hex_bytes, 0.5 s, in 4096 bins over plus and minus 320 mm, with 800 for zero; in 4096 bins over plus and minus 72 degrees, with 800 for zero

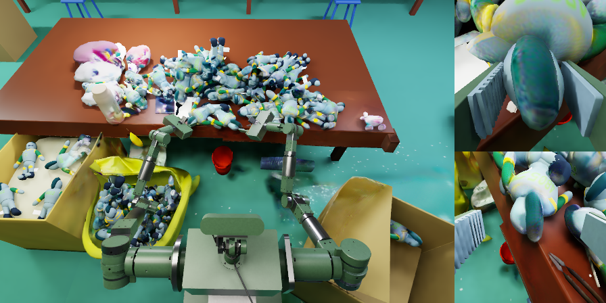R 76 1018 885, -64 52 57, 51 -27 82, 84. L -230 1073 955, 52 46 72, 75 16 -65, 43. Camera 1384, -2 82 57, 100 2 0

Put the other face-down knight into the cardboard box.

7CC7D289C82F8307860457EF7F67FA945A97975FFF
